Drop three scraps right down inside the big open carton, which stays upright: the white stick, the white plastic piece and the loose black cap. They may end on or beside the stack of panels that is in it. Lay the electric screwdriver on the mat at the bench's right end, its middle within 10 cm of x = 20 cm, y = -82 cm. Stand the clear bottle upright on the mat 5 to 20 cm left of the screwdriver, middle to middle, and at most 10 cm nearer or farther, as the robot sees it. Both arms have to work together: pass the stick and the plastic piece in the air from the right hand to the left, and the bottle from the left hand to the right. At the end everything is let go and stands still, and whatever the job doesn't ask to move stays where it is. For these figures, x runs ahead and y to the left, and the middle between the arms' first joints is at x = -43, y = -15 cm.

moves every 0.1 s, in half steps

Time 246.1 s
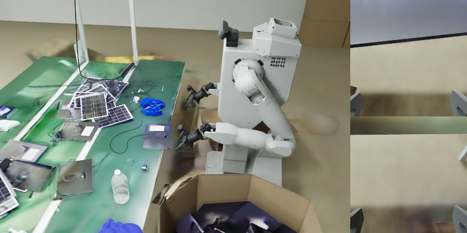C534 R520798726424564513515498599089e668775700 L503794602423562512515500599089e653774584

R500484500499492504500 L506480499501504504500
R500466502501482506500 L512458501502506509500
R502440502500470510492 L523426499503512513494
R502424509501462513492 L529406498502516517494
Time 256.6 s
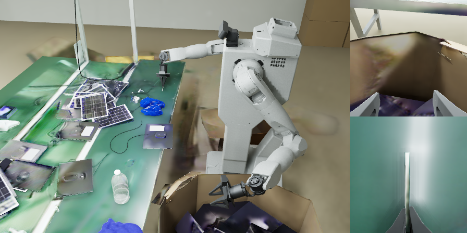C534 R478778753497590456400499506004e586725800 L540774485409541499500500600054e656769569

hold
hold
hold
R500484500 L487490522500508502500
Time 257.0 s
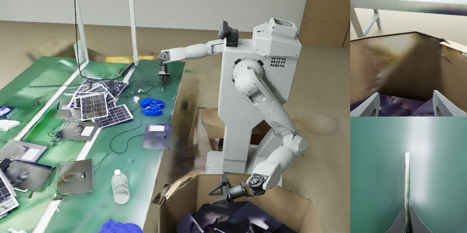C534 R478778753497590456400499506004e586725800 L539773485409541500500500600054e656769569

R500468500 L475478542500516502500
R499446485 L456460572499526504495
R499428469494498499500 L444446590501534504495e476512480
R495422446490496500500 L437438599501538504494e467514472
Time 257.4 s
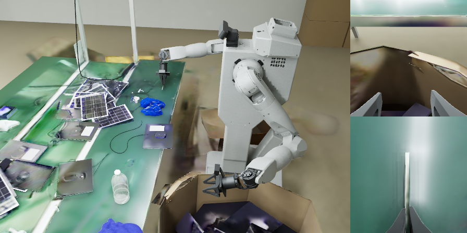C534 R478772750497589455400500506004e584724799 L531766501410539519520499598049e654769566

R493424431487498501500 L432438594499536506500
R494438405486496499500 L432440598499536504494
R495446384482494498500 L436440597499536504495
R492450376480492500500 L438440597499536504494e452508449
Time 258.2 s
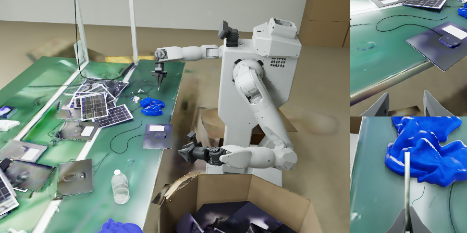C534 R472755708498578438400500503004e569733790 L506746542429534562566499575035e635771547

R492452377479494502500 L435458602501538504500
R494458376480492498500 L434460604501536504500
R494462376480492498500 L435464602501536504500
R493462374480494500500 L435466602501536504500
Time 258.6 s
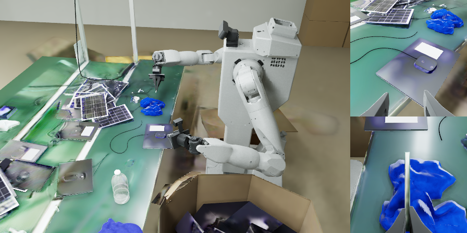C534 R469748685498570429400498502004e559740779 L493740565448531580583499555035e618771536

R495470374480494498500 L433466600502536502500
R495472374480492498500 L433462600501536504500e379476445
R495474372480492498500 L431462600501536504500e371470451
R497474374480492498500 L431462600501534504500
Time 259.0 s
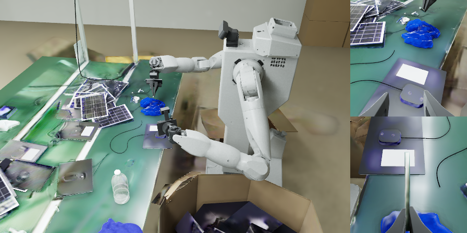C534 R466745660499561421400498500004e549747765 L482736585470530590595497533035e596768528

R496474376478492497500 L426460605501536506500e347472481
R497476391480494496500 L432466604503534505500e356474493
R503482439488494497500 L442470588501528504500e378478498
R507484448490494498500 L446472587501528504500e382478507
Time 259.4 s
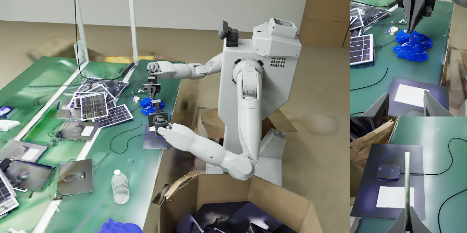C534 R465742641501553415400498497004e542753752 L474733599483528594598498518035e578765527

R502488474495496497500 L454474572501522504500e398480508
R501486478495498497500 L455478582501522504500e401486521
R505484477494496499500 L458482589501520504500e403492532
R506486483494496499500 L467484565501514504500e430496528
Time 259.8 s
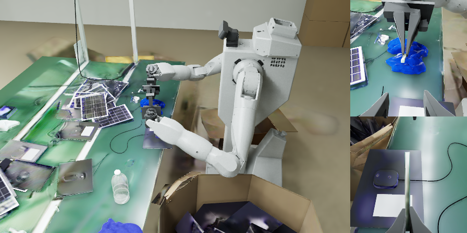C534 R464742637501551414400498497004e541754749 L468731613495528596600499506035e564764530

R508486493 L478490553501508504500e453502527
R506490501 L488500546
R505492503 L495508534
R505490503e495488511 L499508524
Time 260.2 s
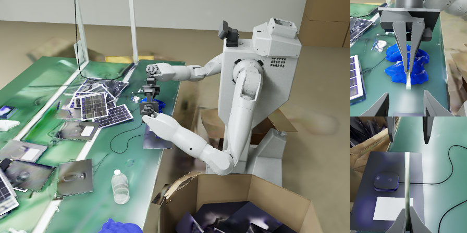C534 R465741636502550413400499497004e541754748 L466732622498528596600500502035e558765534

R505490503e495488511 L500502510
R503496505
R501494504
R502494502
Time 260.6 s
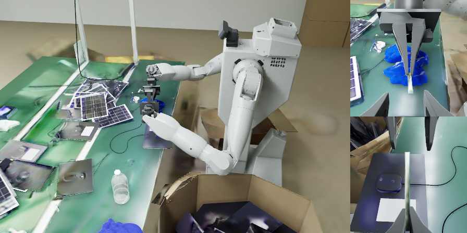C534 R466742636503550413400500496004e541753749 L466732623498527596600500502035e558765535

hold
hold
hold
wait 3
L501502506
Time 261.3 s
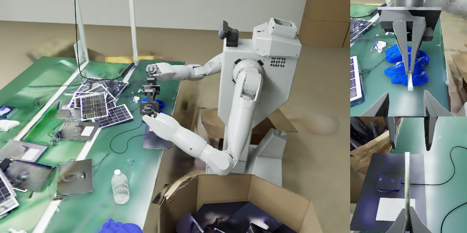C534 R465741636503550413400500496004e541753749 L466732623497527596600500503035e558765535

L503504513
L506506522
L506510530
L504510528500500498495
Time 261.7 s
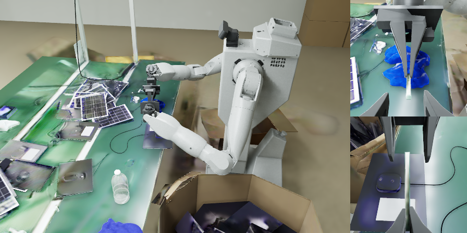C534 R465741636503550413400500496004e541753749 L466733627497528596600500503034e558766537

L501504523500500498495
L500502516500500500495
Re496490509 L500500510
Re496490509 L501500506502500500494
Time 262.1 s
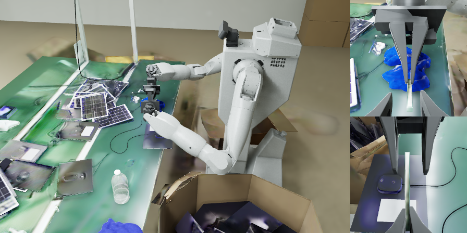C534 R466741636504549413400500496004e541753750 L466734629497527596600500504027e557767538

R496500501 L501500504502502500494
R498502500 L502500502500502500494
L502500500500500500494
L500500500500500500494
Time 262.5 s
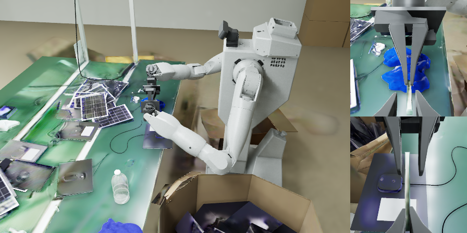C534 R466741636504550413400500496004e541752750 L466734630497527596600500503017e557768539

L502502500500500498494
L500500500500500500494
L500500500500500500495
L500500500500500500495
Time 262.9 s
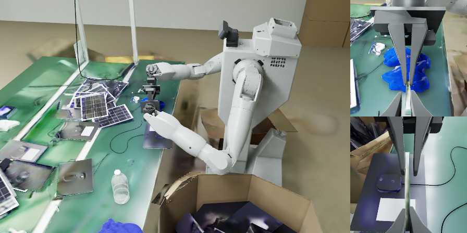C534 R465741636503550413400500496004e541752750 L466734630497527596600500503010e557768539

L500500500500500500495
L500500500500500500495
hold
hold
hold
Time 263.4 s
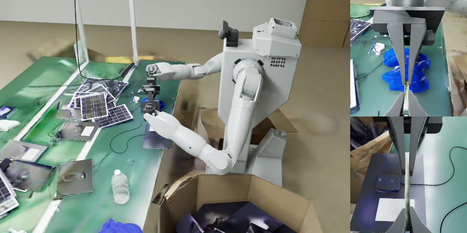C534 R465741636503550413400499497004e540752750 L467734630497527596600500503004e557768539

R502498500500500500525 L500500500500500500507
R502498498500500500525
R500500500500500500516
hold
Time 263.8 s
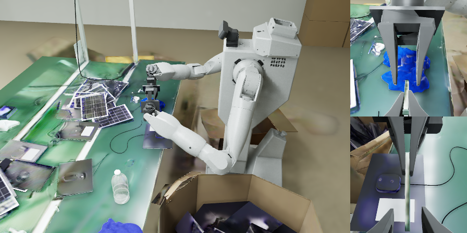C534 R465741636503550413400499496028e540752751 L467734630497527596600500503005e557767539

hold
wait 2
R499494512 L501494484
R499486524 L501488467
R495484552504500499500 L510486437500494500500
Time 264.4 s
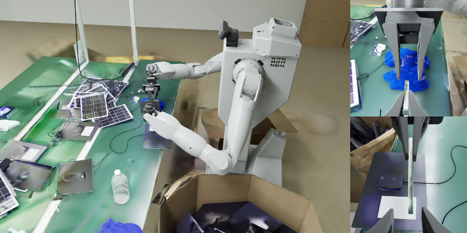C534 R466740639504550414400500495028e541750753 L466731626496526596600501504005e559767537

R486482573508502500500 L519490414498490500500
R478488589514506501500 L535506403497484497500
R475496595518506502500 L546516402497480495500
R470512600522506501500 L560526392497472495500e632506465
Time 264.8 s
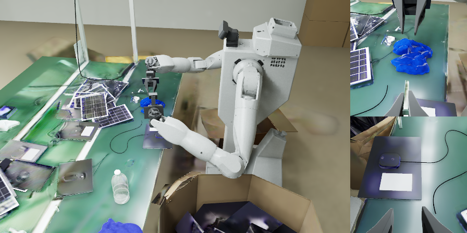C534 R463738656503558418400500497028e542743762 L471730608486528595599502514005e571765529

R462520606526506502500 L570534378497464495500e658512477
R464526607528506502505 L580538358497458495500e683514489
R464522609528506502505 L591542338495450495500e706514502
R464522609526508502500 L603548320495444495500e724512516
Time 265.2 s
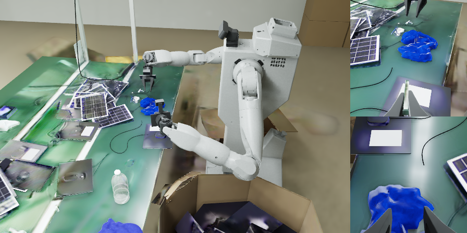C534 R456744676500572431400500500031e543734771 L478732594473528592596501528005e588767527

R464524609524508501500 L613552302493438494500e739510532
R466528607520508500500 L623556285493434492500e748506546
R469532606518508500500 L630558270492430492500e751500561
R471534604516510500500 L638562260492426492500e750496575
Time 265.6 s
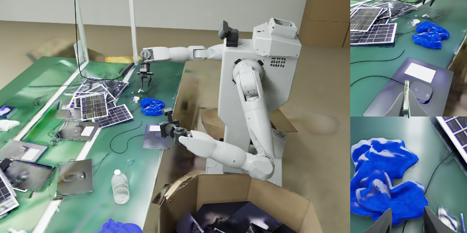C534 R450750697497581442400500505032e546728777 L486735576456528585589500546005e607769531

R471536604513510499500 L644564253492422492500e743490588
R473538603511510498500 L648570252492422490500e728490599
R473542605511510498500 L651574257490422490500e708490609
R475542603511510498500 L648582270492424490500e681492617
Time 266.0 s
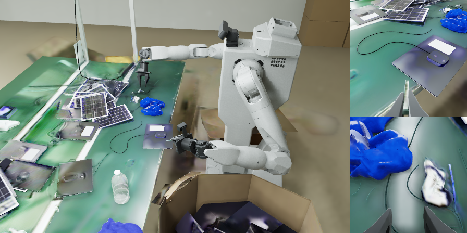C534 R444758717494585448401500511032e549726781 L500742549433531568571500570005e630769541

R473540603511510498500 L642586291494428490500e648496620
R477538597509510498500 L632590308496432491500e617502620
R476538593508510500500 L623592322496436491500e588506613
R481540576508508500500 L613594336498440491500e563510604
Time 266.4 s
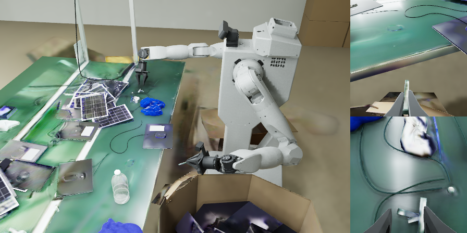C534 R439766736492588454402500518032e550725782 L517754520416536540543501590005e646770556

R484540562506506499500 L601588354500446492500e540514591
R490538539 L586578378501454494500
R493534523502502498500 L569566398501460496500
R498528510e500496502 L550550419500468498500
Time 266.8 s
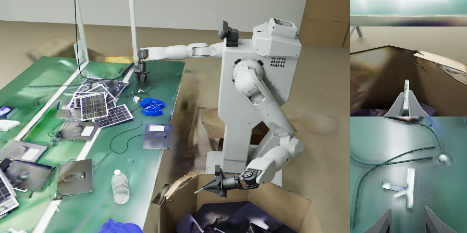C534 R438772745491590457402500520032e550725783 L534769495409540511512500599005e652772569

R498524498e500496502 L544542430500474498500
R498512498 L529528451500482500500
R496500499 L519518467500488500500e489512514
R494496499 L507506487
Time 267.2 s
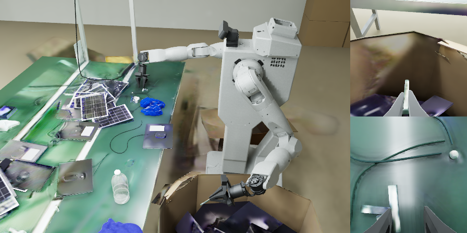C534 R439776744493590457402501519032e550725782 L540773485409541500500501600005e651773572

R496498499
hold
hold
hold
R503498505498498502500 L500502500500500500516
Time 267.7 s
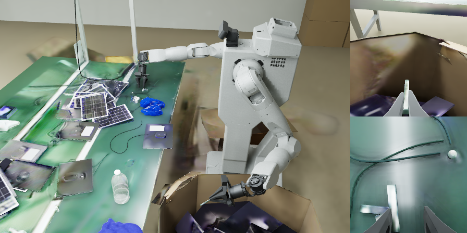C534 R438775744492590457402501519032e550725783 L540773485408540500500501600007e650774572

R508498510493494503500 L500500500500500500516
R517502518491490502496 L500500500500500500522
R520504529490488500500 L500500500500500500514
R524514530490490498500 L500500500500500500507
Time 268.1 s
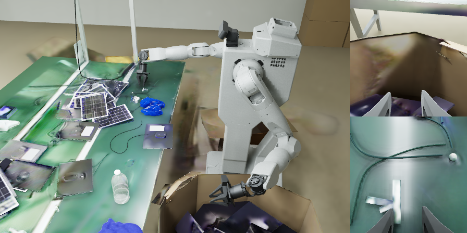C534 R439773746493586450401499511028e551725783 L540774485408540500500501600031e650774572

R519514525492492498500
R515514514496496499500
R507512506
R506510501
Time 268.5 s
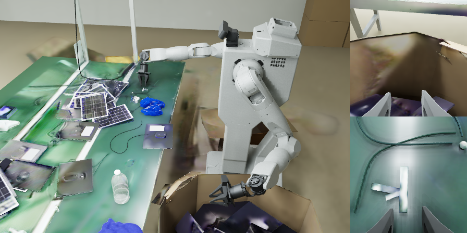C534 R442775749495585448400499509028e553725784 L540774485408540500500501600031e650774572

R504508501e501490506
R504506501e501488506
R505504505
R499496504
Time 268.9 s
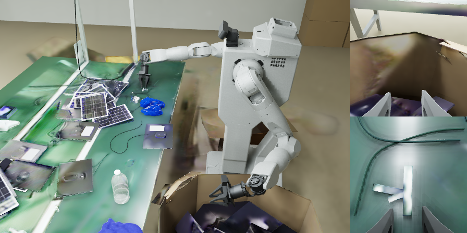C534 R442777749496585447400500509028e553725785 L540774485408540500500501600031e650774572

R499496504
hold
hold
hold
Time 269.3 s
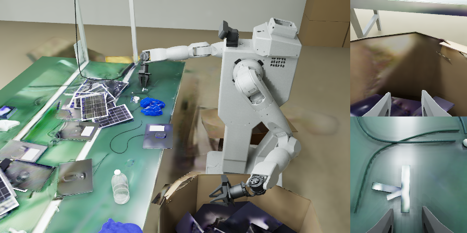C534 R442776749495585447400500509028e553724785 L540774485408540500500501600031e650774572

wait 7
R501502496
R502504492
R502506490
R504508491500502500500
R503508495
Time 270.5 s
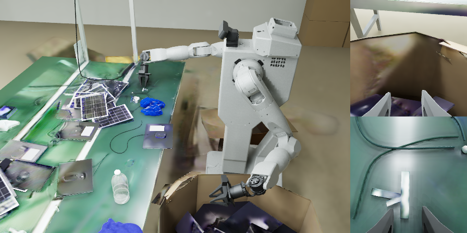C534 R442776747494585447400498509028e553724785 L540774485408540500500501600031e650774572

R502510498
R502512500
R502512498
R500512500
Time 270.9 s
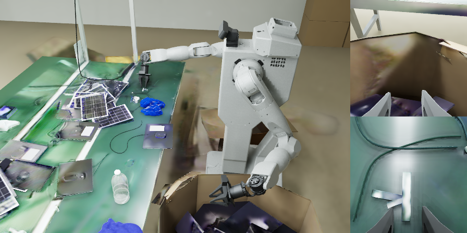C534 R442777747494585447400498509028e554725785 L540774485408540500500501600031e650774572

R500512500
R500510498
R502510498
R502508498498500498495e500494502
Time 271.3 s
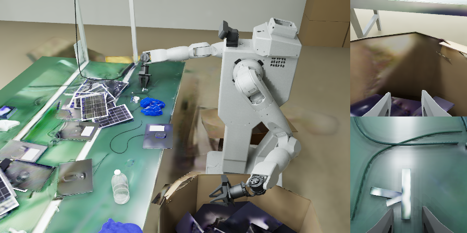C534 R442778748494585447400499510027e554725785 L540774485408540500500501600031e650774572

R500506498498500498495e498492502
R500506498500500500494
R498504498500500500494
R498504498500500500494
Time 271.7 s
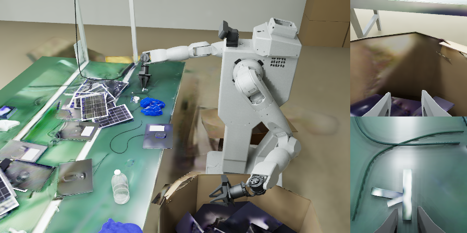C534 R442778748494584447400500510018e554724785 L540774485408540500500501600031e650774572

R500504500500500500494
R500504498500500500494
R500504498500500500495
R500502500500500500495
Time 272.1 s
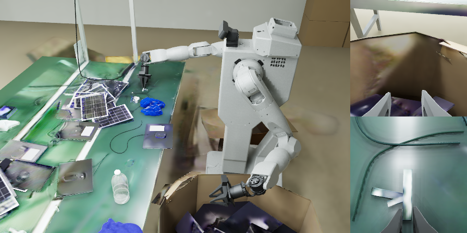C534 R442778748494584447400500510010e554724785 L540774485408540500500501600031e650774572

R500502500500500500495
R500502500500500500495
R500502500500500500495
R500502500500500500495
R500502500500500500507
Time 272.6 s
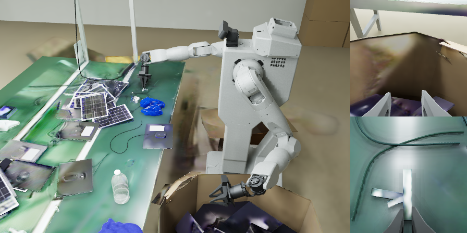C534 R442778748494584447400499510008e554724785 L540774485408540500500501600031e650774572

hold
hold
hold
R500486498 L487490522500508500500
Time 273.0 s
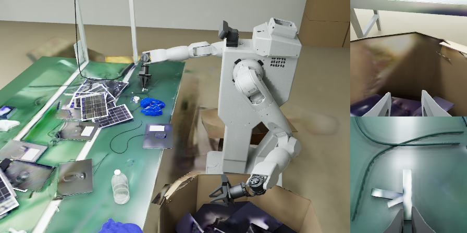C534 R442778748494584447400499510008e554724786 L539774485408540500500500600031e650774572

R500470498 L475478542500514500500
R503446486 L455460574500526502500
R506426475498500500500 L443446594499534504500
R507420457493498503500 L437440599499536504500
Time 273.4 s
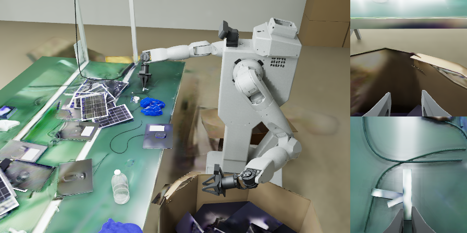C534 R444773742495584446400500509008e554723786 L530766501409538518519500598031e650773569

R510422445491498504500 L438442597502536502500
R519434422487496501500 L439442599502536502500
R520444406487494501500 L439442599499536504500e467502452
R523450396485494501500 L437442599499538504500e460504448
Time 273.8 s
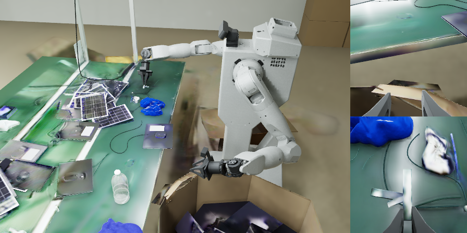C534 R446761727495580440400499508008e554722787 L519756521416536541544499590031e645772561

R524450391485494501500 L436442599501536506500
R527452387485494501500 L435444600499536506500
R527454387485494501500 L437448603499536504500
R526454389485494501500 L436456605502536502500
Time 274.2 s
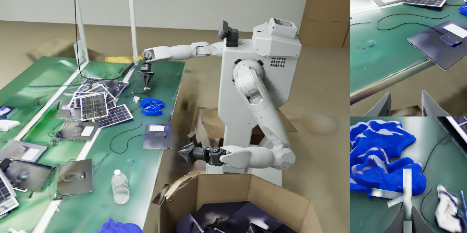C534 R451754705496574433400499505008e552725784 L506747542429534561565500576031e634773550

R526458389486494499500e482532471 L436458605501536504500
R529462386484492499500e479538465 L436462607501538504500
R530472382484492500500 L436464607502536502500e409490437
R532480382484492499500 L434466604502536502500e401486437
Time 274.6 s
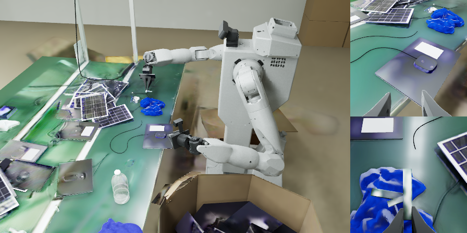C534 R455748682497567425400499503008e548731778 L494741566448531579583499555031e618773539

R532478382484494499500 L435470600501534504500
R528474383484494499500 L433468600501534504500
R529472384484492499500 L433462600501534504500
R528474383484492500500e473546437 L432462604501536504500
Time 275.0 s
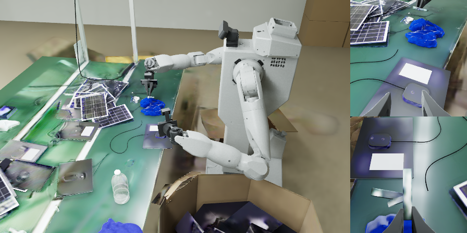C534 R460745659500559419400499500008e543738768 L482738586466529590594499535031e597771532

R530474382484492500500e476548431 L429462611501538504500e347472477
R529480394486494499500 L433466610501536504500e355474489
R521486443494494499500 L446472588501528504500e380478496
R516484454494496499500 L448474587501528504500e384480505
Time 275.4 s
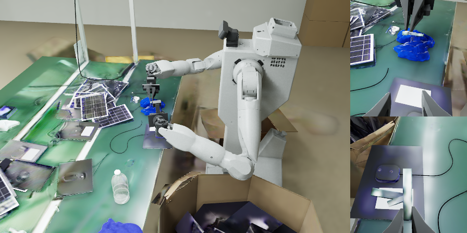C534 R465743641503552415400499496008e540745758 L474735601482528594598499519031e579769531

R505486477 L458476569501522504500e406484508
R505484479496498501500 L459480577501520504500e410488519
R509486477496496499500 L461484586502518502500
R505488487 L473492576502512502500
